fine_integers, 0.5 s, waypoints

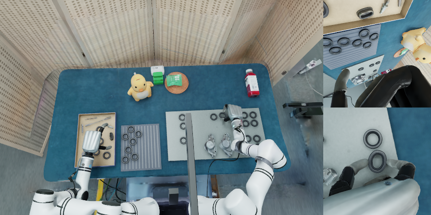R 491 -343 44, 7 24 -97, 97 -25 0, 37, tips 23 97 117, 18 128 142, -2 80 88, -16 86 79, -35 85 78. L 360 317 178, 40 -61 -68, 90 12 42, 102, tips -9 63 143, -4 154 153, 10 74 84, 22 85 73, 39 88 65. Camera 58 49 1342, 36 -2 -93, -4 -100 0
49141,-34281,4425,-23512,-18181,-3069,3691,2308,9687,11678,1822,12827,14160,-209,8023,8827,-1588,8636,7889,-3503,8537,7764,35971,31660,17792,16728,16181,-1910,10188,-907,6334,14344,-400,15401,15310,1041,7355,8356,2167,8533,7300,3857,8793,6535

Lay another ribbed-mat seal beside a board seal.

49263,-34580,2148,-23560,-18049,-3045,6036,2374,9245,12302,1921,13567,14276,-209,8023,8826,-1588,8636,7889,-3503,8537,7763,35971,31659,17792,16728,16180,-1910,10200,-912,6323,14349,-401,15403,15309,1041,7355,8356,2167,8533,7301,3857,8793,6535
